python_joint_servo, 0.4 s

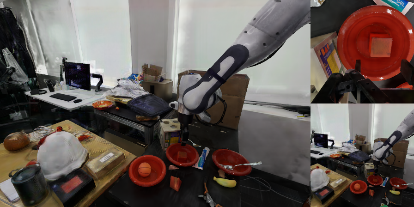R joints 1 54 1 -93 -1 148 -43, 669 28 129, 0 0 -100, -69 72 0, 66. Camera 325 528 564, 70 -62 -36, -66 -75 1
arm.servo_j([0.015, 0.942, 0.019, -1.628, -0.016, 2.591, -0.747])
arm.gripper.move(0.066)

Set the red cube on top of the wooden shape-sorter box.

arm.servo_j([0.031, 1.052, 0.012, -1.593, -0.008, 2.664, -0.706])
